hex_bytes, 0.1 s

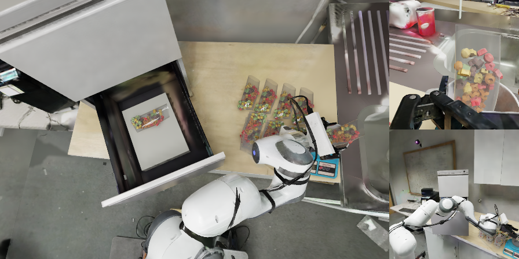R 435 808 169, 93 31 21, 21 1 -98, 88. Camera 952, -11 96 25, 99 11 0

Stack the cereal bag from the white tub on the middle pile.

801804836800800800001
